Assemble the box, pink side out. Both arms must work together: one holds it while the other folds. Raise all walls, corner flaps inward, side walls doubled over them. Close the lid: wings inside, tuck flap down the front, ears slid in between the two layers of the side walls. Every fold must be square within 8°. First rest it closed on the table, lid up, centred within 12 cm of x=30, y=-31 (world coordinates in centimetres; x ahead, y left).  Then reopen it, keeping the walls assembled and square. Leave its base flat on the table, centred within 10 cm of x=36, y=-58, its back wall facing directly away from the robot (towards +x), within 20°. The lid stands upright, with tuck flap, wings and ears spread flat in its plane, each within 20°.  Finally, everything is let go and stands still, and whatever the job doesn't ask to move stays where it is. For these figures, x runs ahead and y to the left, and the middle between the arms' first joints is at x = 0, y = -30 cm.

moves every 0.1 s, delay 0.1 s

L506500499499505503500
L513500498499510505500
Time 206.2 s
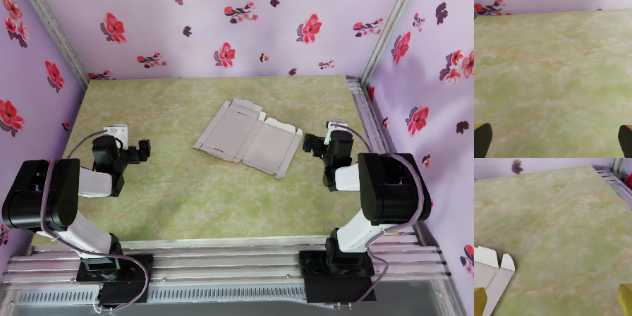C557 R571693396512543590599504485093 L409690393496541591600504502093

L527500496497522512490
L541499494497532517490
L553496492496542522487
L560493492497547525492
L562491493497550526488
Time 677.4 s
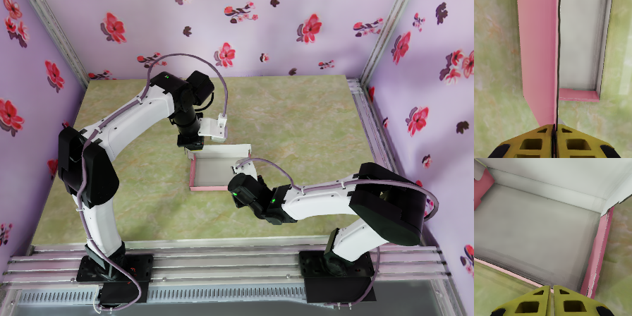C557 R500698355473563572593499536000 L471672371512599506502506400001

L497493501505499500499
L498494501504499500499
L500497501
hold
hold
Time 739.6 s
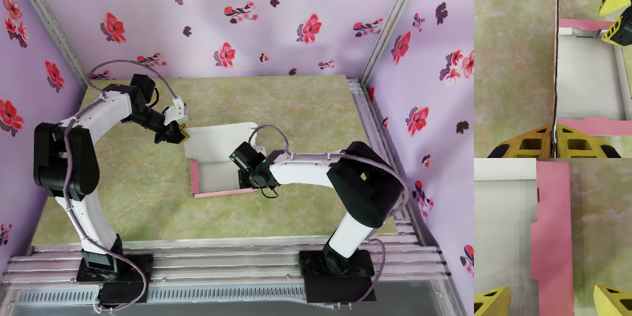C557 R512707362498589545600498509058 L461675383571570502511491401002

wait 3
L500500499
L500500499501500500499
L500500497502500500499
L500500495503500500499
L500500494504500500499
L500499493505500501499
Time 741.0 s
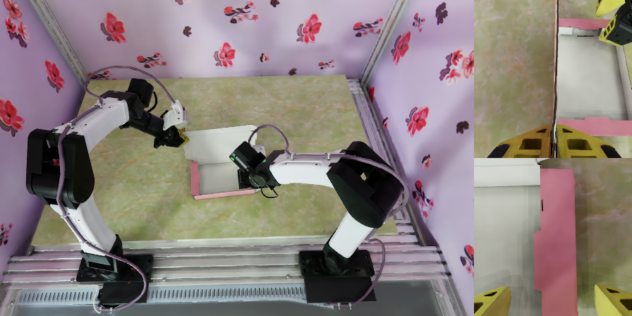C557 R512707362497589545600499510058 L461675380572569505510497401002

L500500497506499502499
L499501499504499503499
L499501500504499503499
L499501501503499503499
L499501501503499502499
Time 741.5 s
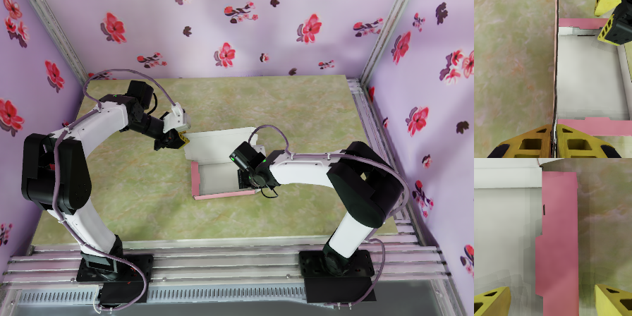C557 R512707362497589545600499510058 L462675378572569507510500400002

L498501501502499502499
L498501500502499502499
L499501500502499502499
hold
hold
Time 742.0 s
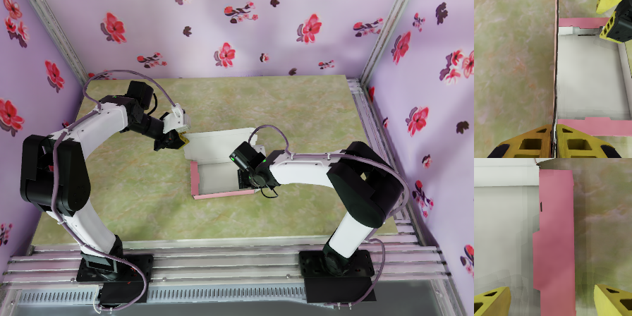C557 R512707362497589545600499510058 L461675378571570509510502401002

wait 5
R500500501
hold
R499500502502500500500
R498501504503500500500
R497501505505501500500
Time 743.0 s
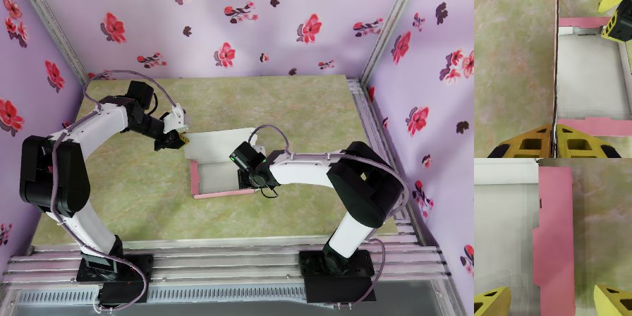C557 R512707362497589545600498510058 L461675379570570510510503401002

R495500507506501501500
R494500508506501501500
R492500508506500502500
R492501507506500502494
R492502506505500501494
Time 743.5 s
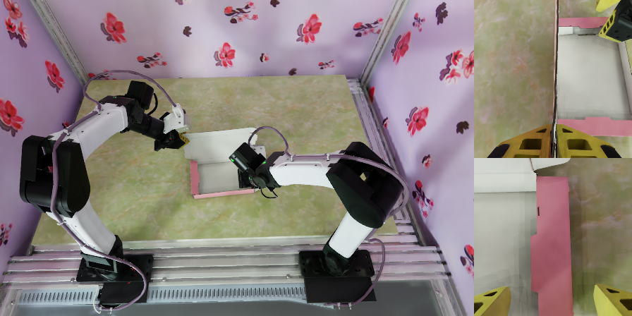C557 R512707364498587549600498509057 L461675379570570510510503401002

R492502505504500501493
R492501505
R492501504502501501494
R492500503
R491500503501501501494
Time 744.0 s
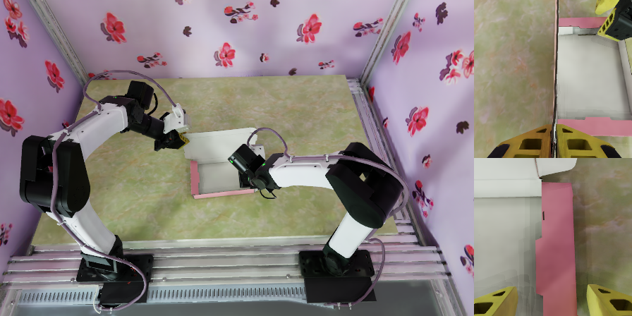C557 R511706364498586551600497509047 L461675379570570510510503401002

R491499504
R491498504501501501494
R491498505
R491498504501501501494
R491499504501501500495
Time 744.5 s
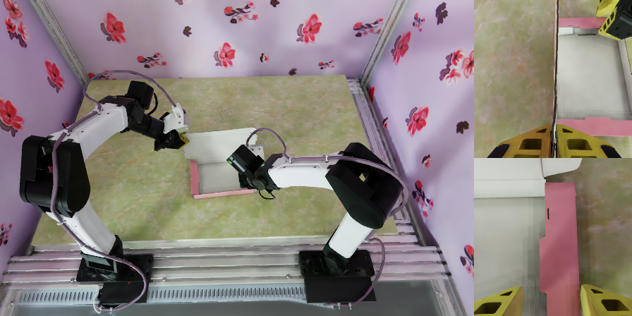C557 R510706364497585552600498509038 L461675379570570510510503401002

R491499504
R492499504
R493501504
R495502503
R495502503
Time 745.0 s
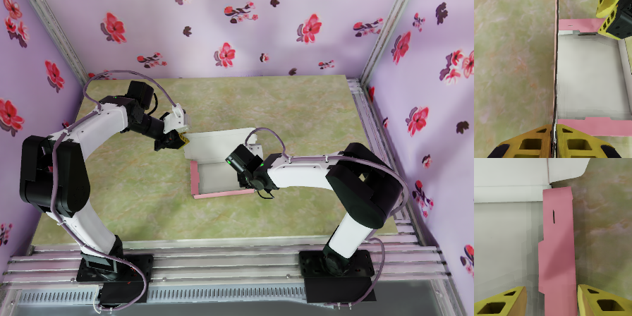C557 R509705364497585553600499509035 L461675379570570510510503401002

R496503502
R498504500
R500503499
hold
hold
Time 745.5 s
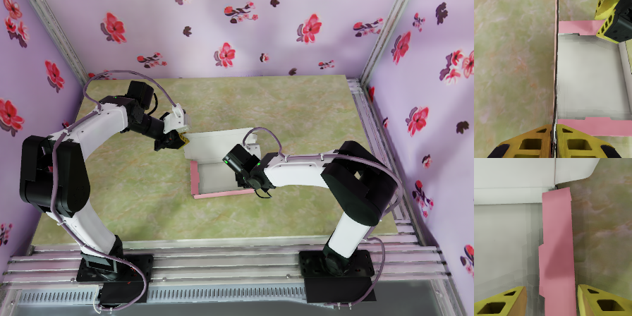C557 R508705365497585553600498508035 L461675379570570510510503401002

hold
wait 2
R500500500500500500493
R500500500500500500493
R501500500500500500492
R501500500499500500495
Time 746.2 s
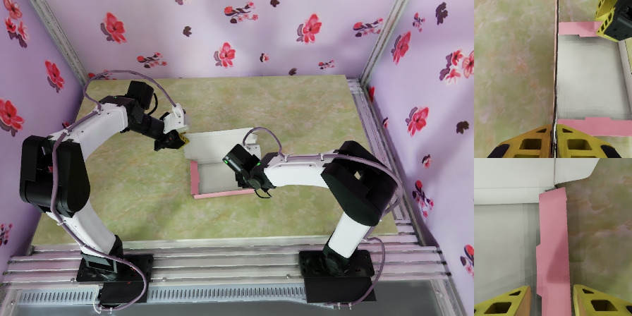C557 R508705365498585553600498508026 L461675379570570510510503401002

R501501500499500500494
hold
hold
R501502500
R501503500
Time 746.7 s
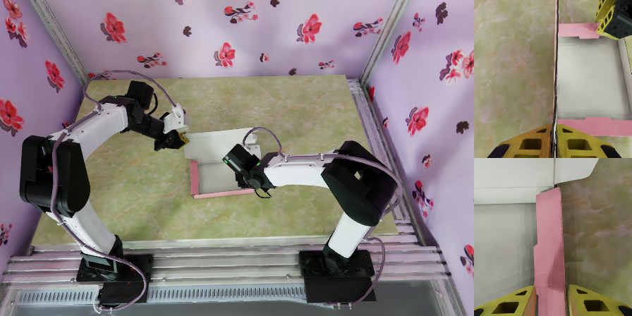C557 R508705365498585553600498508021 L461675379570570510510503401002

R500504499
R500505499
R501506499
R501506499500499501495
R501506500500499501495
R502507500500499501495
R502508500
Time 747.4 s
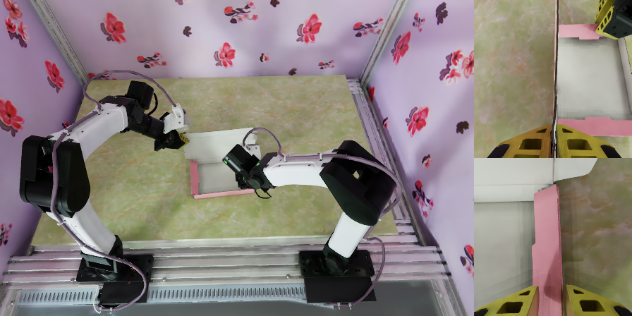C557 R508706365498585552600497508016 L461675379570570510511503401002

R503508499
R503508499
R503508499
R503507500
R502507500
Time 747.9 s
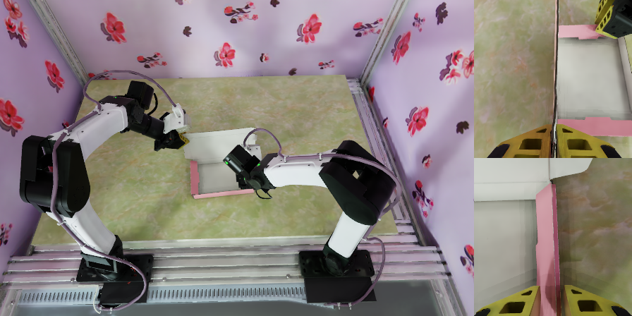C557 R509707365499585552600497507015 L461675379570571510511503401002

R502507499
R502507499
R502507499
R501505499
R499503499
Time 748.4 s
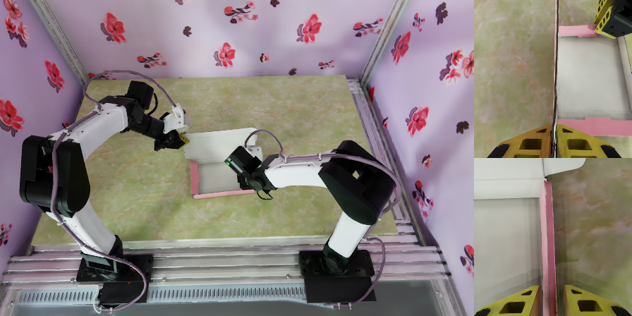C557 R510708365499585552600497508015 L461675379570571510511503401002

R497501499
R498500499
hold
hold
hold
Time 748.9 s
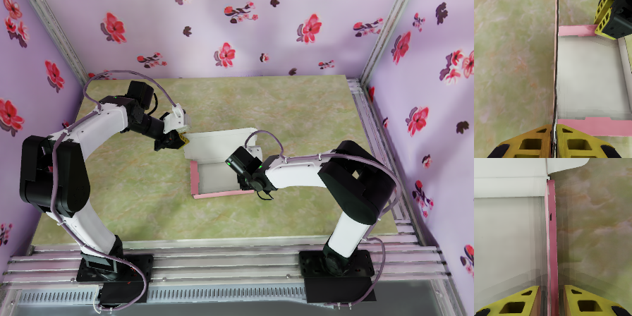C557 R509708365497585552600498509015 L461675379570571510511503401002

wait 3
R501500500500500500494
R501501500500501500494
hold
hold
R501501500500500500493
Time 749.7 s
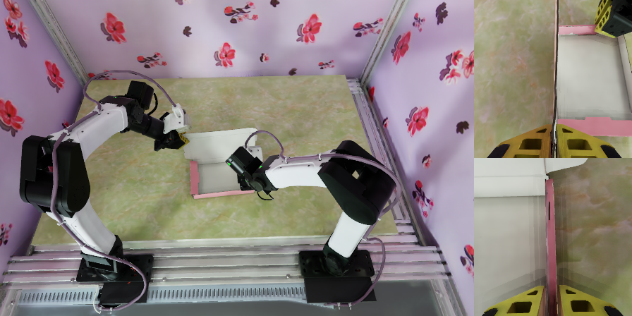C557 R509709365497585552600498509008 L461675379570571510511503401002

R501501500500500500493
R500501500500500501495
R500501500500500501495
R500501500500500501495
L500499499
hold
L500499498
L500499497
L500499497
L500499496
L500499496
L500500496
L500499496
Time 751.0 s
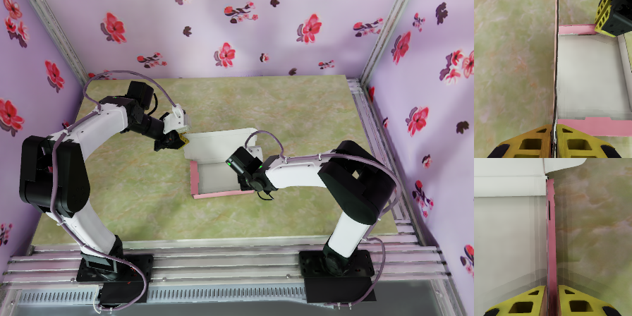C557 R510709365498585552600497509006 L461675378570571510510504401002

L500499497
L500499497
L500499497
L500499497
L500499497
L500499498
L501499498
hold
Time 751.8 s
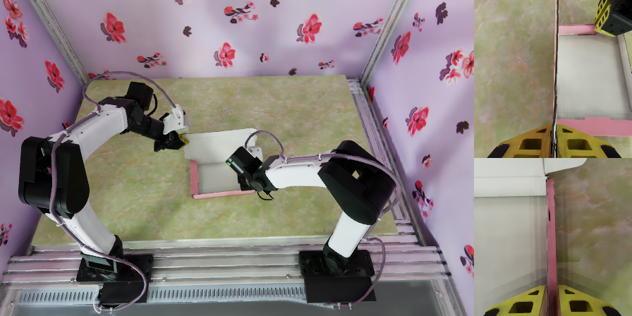C557 R510709365497585552600497509006 L461675378570570510511504401002

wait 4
L501499498
L501499498
L501499498
L501499498
hold
hold
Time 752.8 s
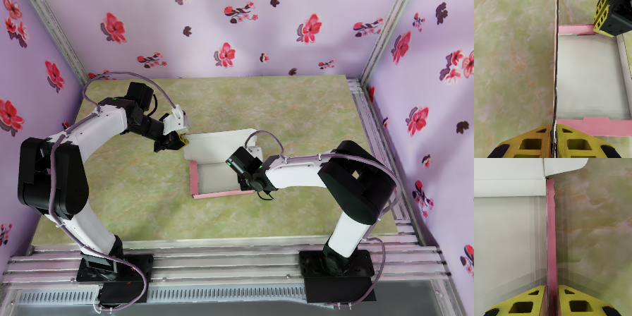C557 R510709365497585552600497509006 L461675378570571510511504401002

hold
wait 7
L500500500500500500514
L500500500500500500506
hold
L497502503
